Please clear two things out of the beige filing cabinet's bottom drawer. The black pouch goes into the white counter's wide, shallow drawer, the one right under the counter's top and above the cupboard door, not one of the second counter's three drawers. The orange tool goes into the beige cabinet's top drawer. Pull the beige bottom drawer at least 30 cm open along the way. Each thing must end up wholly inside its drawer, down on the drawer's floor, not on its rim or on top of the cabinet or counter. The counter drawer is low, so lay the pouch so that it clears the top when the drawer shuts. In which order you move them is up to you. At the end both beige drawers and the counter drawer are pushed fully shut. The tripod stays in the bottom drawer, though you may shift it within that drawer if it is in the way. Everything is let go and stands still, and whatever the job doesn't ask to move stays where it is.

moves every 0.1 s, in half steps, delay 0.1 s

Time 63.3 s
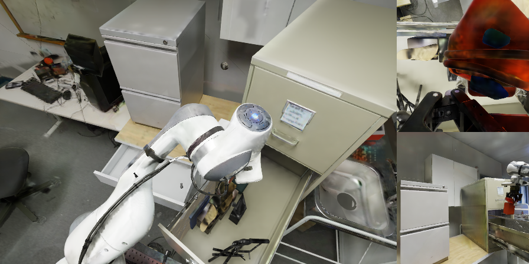C551 R526657334503598520560483578057e436648269

R447488535492506511490
R438488540490506512490
R450490530492506511490
R447492533492504511490
R447496537492506511490
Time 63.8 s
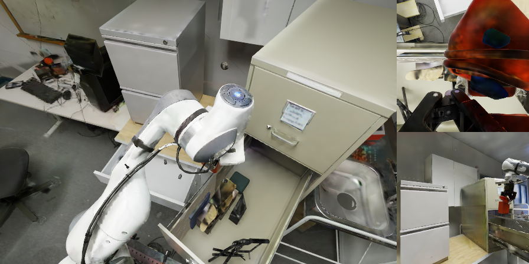C551 R515654342498599517561488578057e436649272

R438498542490506510490
R452500532490506508490
R449504536492504509490
R447506537492506511490
R440510542492506511490
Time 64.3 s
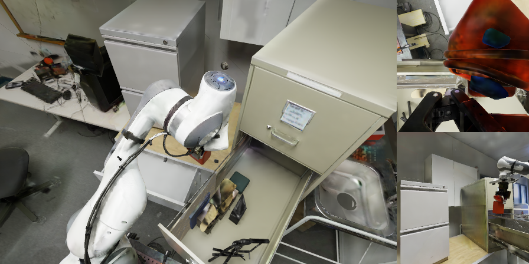C551 R503654351494599515561492579057e436649275

R451508534492506509490
R447512535492504509490
R442516539492504511490
R433520545492504511490
R445520535492504511490
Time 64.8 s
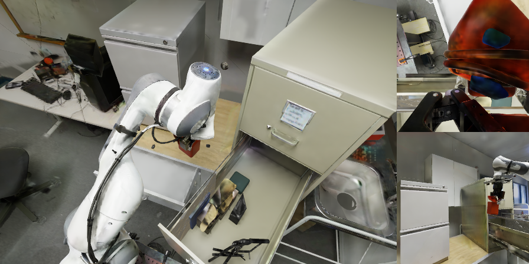C551 R493655360491599513561495579057e434649278

R443524537492506509490
R442526541494506509490
R435530549494506509490
R450526542495506507490
R448528544495506505490
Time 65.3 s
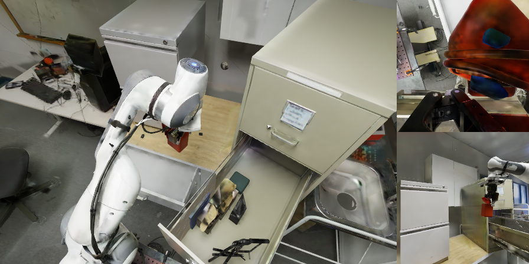C551 R481658369486598511561500579057e433649280

R445530547497506504490
R440534554497506506490
R452528542497506504490
R448530542497506504490
R445534545498506502490
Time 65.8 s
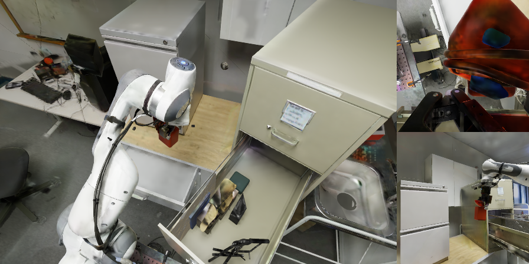C551 R471663378483598510561503580057e431649281

R438538550497506504490
R451532538498506502490
R448534540498506502490
R446534541498506502490
R439538548498506502490
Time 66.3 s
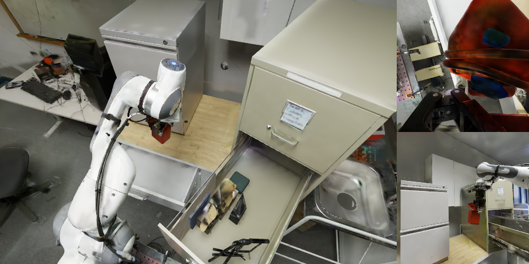C551 R462669387480598510560504580057e429649282

R449532538498506502490
R448534542498506502490
R447536546497506504490
R440540552497506504490
R452534544
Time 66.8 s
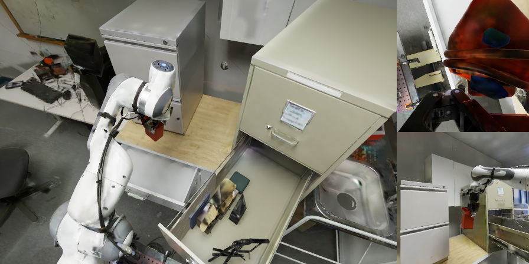C551 R452676395479597510561505579057e427649284

R451536548
R450538552500504502490
R445544559
R457536547
R455540549498504500490
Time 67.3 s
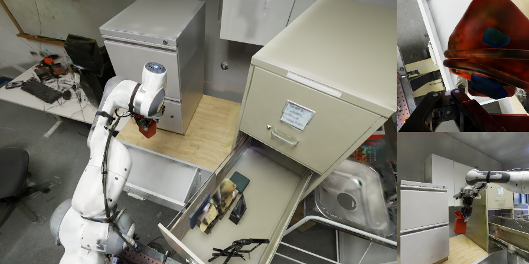C551 R441682404477597510561506579057e427650287

R454542553
R449546560498504500490
R459538550
R457540551
R454542555
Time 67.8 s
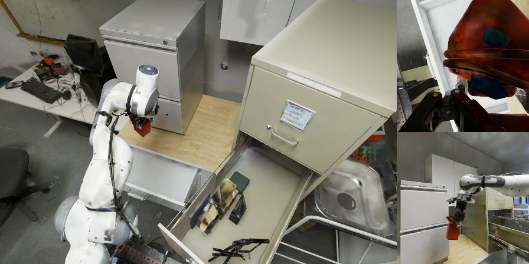C551 R432690413476597510561507579057e428652291

R449546562
R457536551
R454540553
R456540555500504500490
R452544563
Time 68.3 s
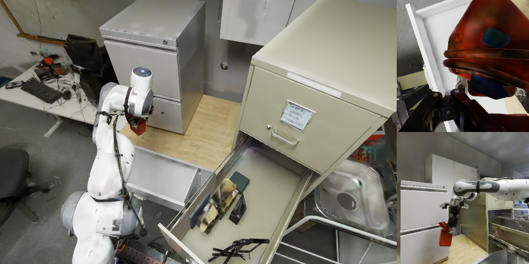C551 R423698421476597510561507579057e429655296

R462536552
R460540556
R459542560500506498490
R454548567500506498490
R462538554500506498490
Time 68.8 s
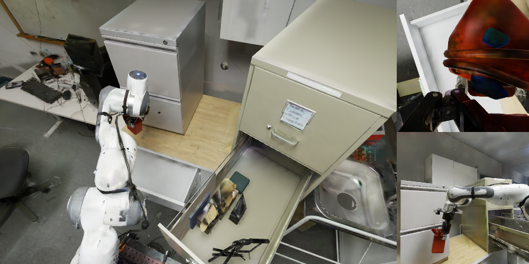C551 R415707429476596510561507579057e429659303

R462544556501506496490
R461548558501506496490
R458556564501506494490
R464544553501504494490
R464550555501504494490
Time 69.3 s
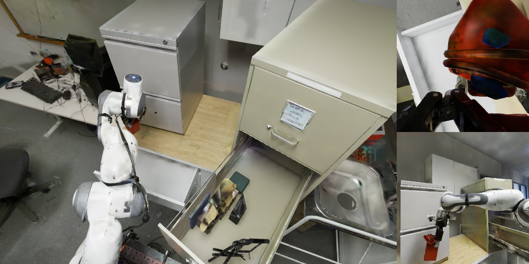C551 R408716438477597511563506578057e428664310

R464552557501506494490
R461560562501506492490
R466548553501506494490
R464554555501506494490
R464558557501506494490
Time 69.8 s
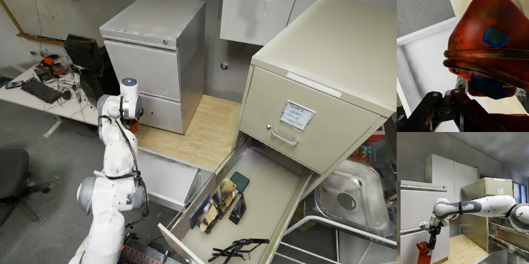C551 R402727445479597512564504577057e426670317

R463566561501506492490
R469552549501506494490
R470562545501504494490
R472568542501504494490
R477576539501504492490
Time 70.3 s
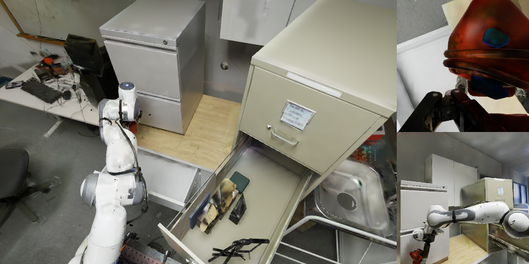C551 R397738452481597512565503576057e423677324

R478564533501504494490
R481560525501504494490
R486550520501504494490
R491544515501504494490
R492540511501504494490
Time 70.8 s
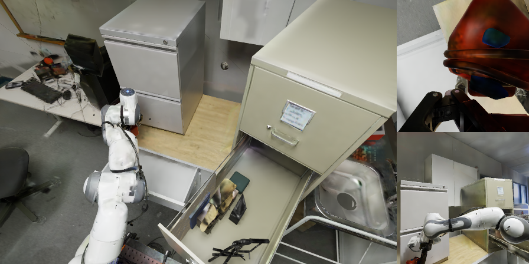C551 R394750456482598513566502575057e422682328

R491536507501502494490
R489532504501502494490
R487528502501502494490
R488526500499502494490
R488526498499502494490
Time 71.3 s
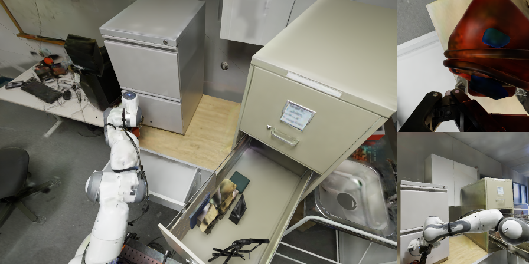C551 R395755458482597514566502575057e422684329

R488526498499502494490
R488522500499500494490
R490516500499500494490
R490510500501500494490
R490510500501500494490
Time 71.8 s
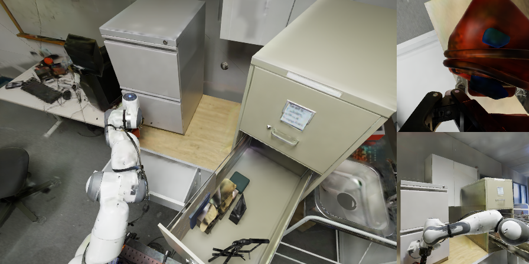C551 R394758458482597513566502575057e422684329

R490510498499500494490
R490510498499500494490
R490510496499502494490
R492510497
R495510495
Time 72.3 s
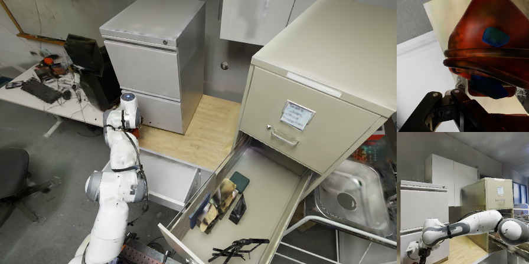C551 R394758458484598514567500575057e422684329

R497508495
R501508494
R501508494
R501508494
R501508494
R501508494
R501508494
R501508494
R501508494
R501508494498498500525
R501508494498498500525
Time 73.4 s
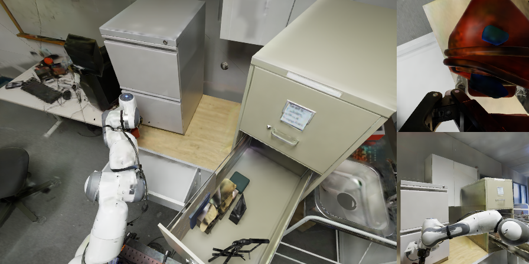C551 R393758458485598514567500574057e421684329

R501508494498498500525
R500500498500498500518
R499488506502500502510
R499482508
R499482508
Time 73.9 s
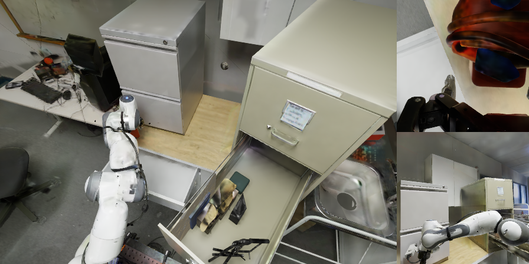C551 R393761457485598512567501574082e421684329

R499484508
R497488506
R498494502
R496500499
R496502499
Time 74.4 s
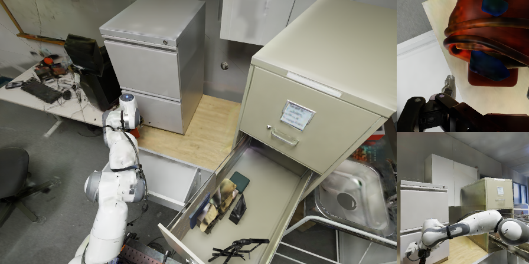C551 R393759458485598514567500574082e421684329

hold
R506456491
R515408484
R533372465
R548352445498500500500
R564362422496504499500
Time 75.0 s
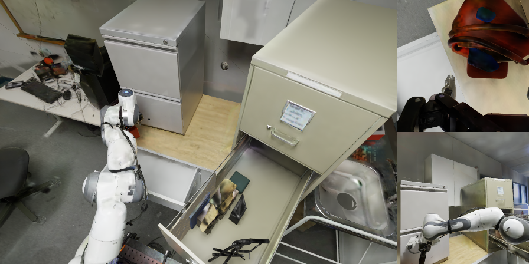C551 R395747457484598515567500574082e421680326

R578378404496506497500
R584398389494508497500
R586410379492508497500
R589420371492506497500
R590424370493506495500
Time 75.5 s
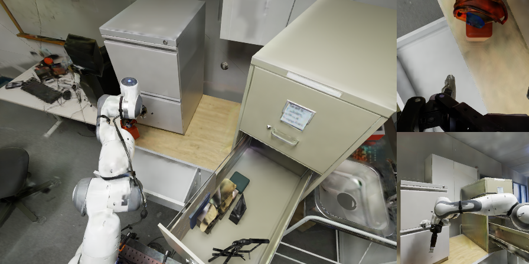C551 R408722444482597515570502571082e424666313

R584438379493504495500
R574452389495502495500
R566464402495502495500
R550480423495502495500
R552482426495500495500
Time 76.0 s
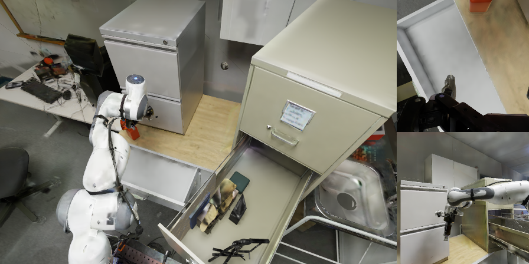C551 R421708427483598514572502570082e424654298

R556480424495500495500
R565474420497500495500
R557478431
R557476427
R558476423497500495500
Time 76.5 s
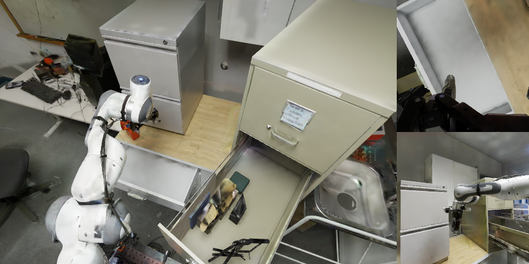C551 R430703417484598513571502570082e422650290

R565472418495498495500
R555478430494500497500
R555478430496500497500
R557480429
R564478422496498497500
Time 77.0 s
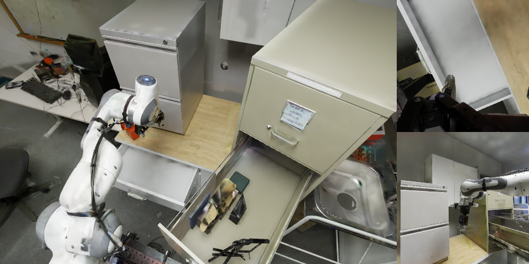C551 R440697407485598512571502571082e419648283

R554482432
R555480430
R557480429496498497500
R562478422496498497500
R552484432
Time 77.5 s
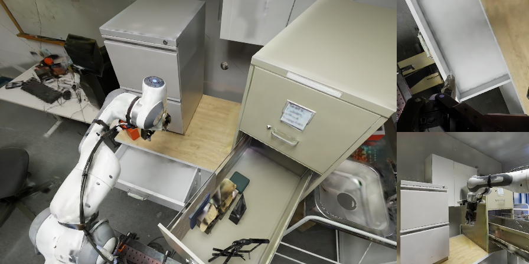C551 R450691396486598511570502572082e417646278

R554484432496498497500
R557484429
R562480424494496497500
R554484434
R556484435
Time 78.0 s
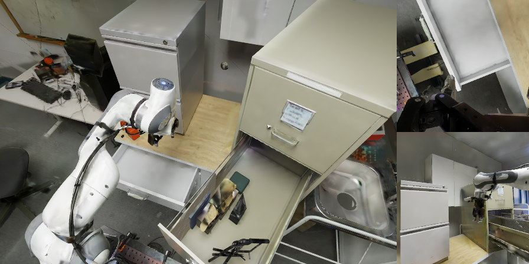C551 R460686385487599509568502573082e416645274

R558482433496498497500
R566478426
R555482439
R560480437496498497500
R562480436
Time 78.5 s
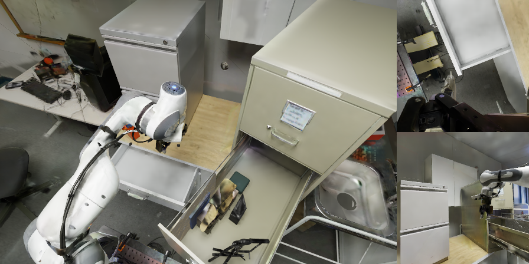C551 R470682374488599509567501574082e415644271

R569478429496496497500
R561482440494498497500
R564484438494498497500
R568486435495498495500
R578486428493498495500
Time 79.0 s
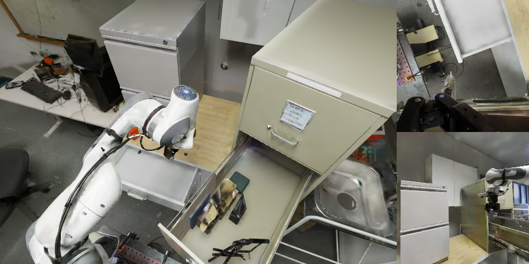C551 R479679365488599509565501576082e416644269

R568488437493498495500
R570490437493498495500
R574492436493498495500
R583494429491498494500
R573496440491498494500
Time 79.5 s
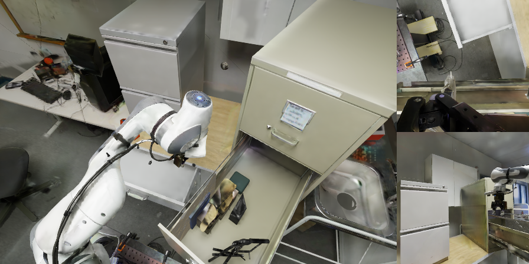C551 R490676354490599508564500577082e418644268

R577502442490498496500
R583506443490498496500
R592510437490498496500
R578510447492500497500
R580516447492500497500
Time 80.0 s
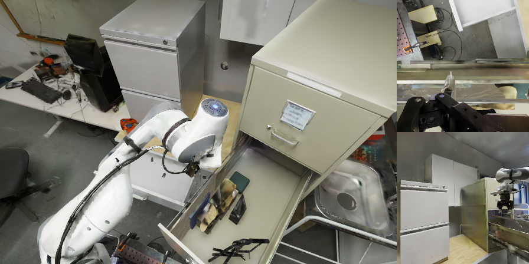C551 R502676344492599507563500578082e420645268

R584522448490500496500
R593528443491498494500
R581526455493500495500
R585532458493500495500
R590536459493500493500
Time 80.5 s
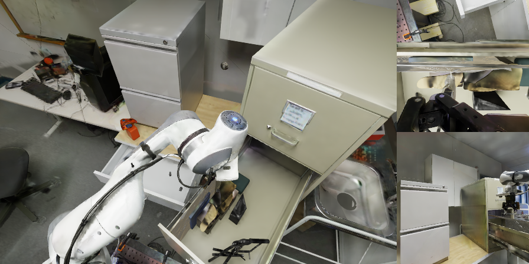C551 R513679335492600505562501578082e425645269

R599542456493500491500
R588538463493500491500
R588542463495500493500
R590546461495500493500
R595550458495500493500
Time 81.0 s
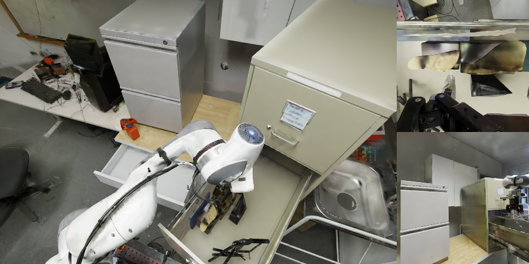C551 R524685329493600504562501579082e429646269

R584546462495500493500
R577546465495500493500
R566542471495500493500
R559538474495500493500
R553536475495500495500
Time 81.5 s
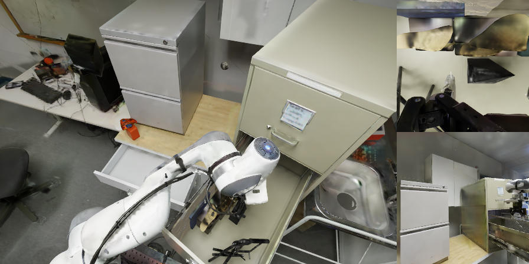C551 R535692324493600505561500579082e434648270

R549532476495500495500
R544530479495500495500
R540526481495500495500
R538524482495500495500
R538524482495500495500
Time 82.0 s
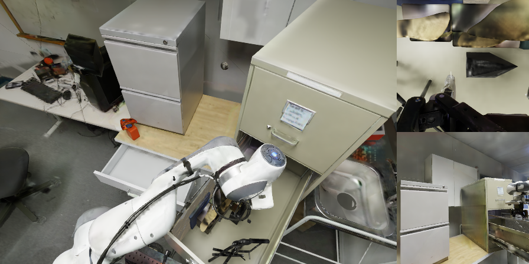C551 R539696322493600505561500579082e436649271

R540524481495500493500
R536522482495500493500
R531518483495500495500
R527516486495500495500
R524514488495500495500
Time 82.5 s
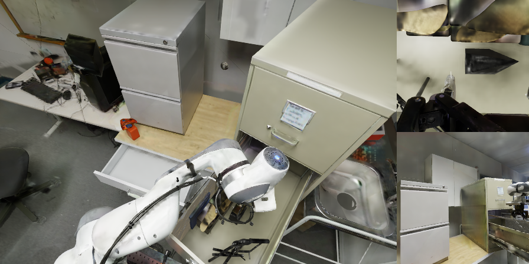C551 R541698321494600505561500579082e437649271

R524512488495500495500
R524512488495500495500
R520512489
R516508493
R509504495
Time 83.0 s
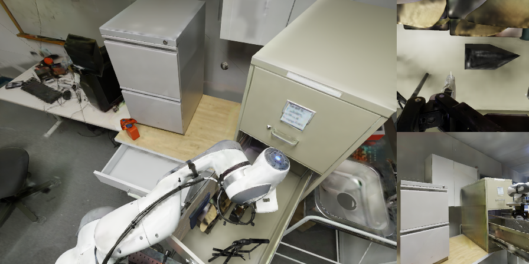C551 R543699320495600503561501579082e438649271

hold
hold
R498496502
R498496502
R498496502
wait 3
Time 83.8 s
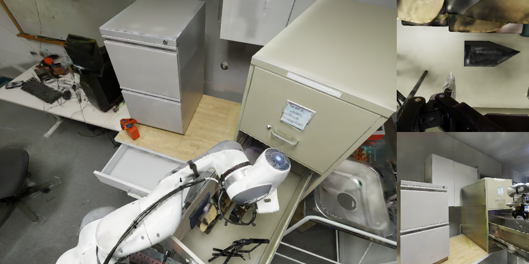C551 R544699319496600503561501579082e439650271

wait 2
R495530505500504500500
R494558509500508500500
R494558509500508500500
R493574507500508500500
R493584505502506500500
R491570503
R487574502
